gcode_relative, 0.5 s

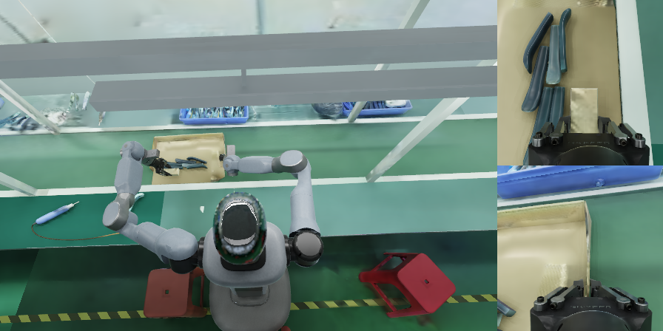R 638 129 13, 62 24 -75, 10 -97 -22, 10. L 520 447 34, 5 -33 -94, -100 -1 -5, 40. Camera -116 -27 1304, 46 0 -89, -3 -100 -2

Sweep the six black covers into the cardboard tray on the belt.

T1 G91 G1 X0.0 Y0.0 Z0.0 A0.0 B0.0 C0.0 S0.0
T2 G91 G1 X-113.6 Y-2.5 Z0.4 A-0.2 B-0.2 C-0.1 S0.0
